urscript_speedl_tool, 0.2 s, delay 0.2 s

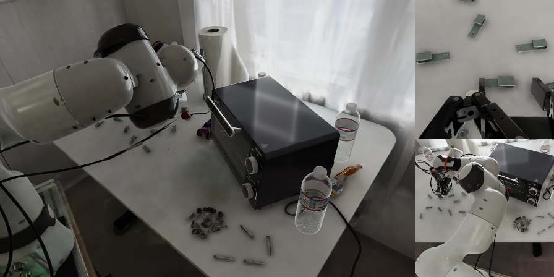R -316 631 1000, -73 68 8, 11 0 99, 60. Camera 647, -5 62 78, 100 9 0

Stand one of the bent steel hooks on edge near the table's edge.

speedl(in_tool([0.000, 0.000, 0.000, -0.02, 0.01, -0.02]), a=5)
rq_move(196)
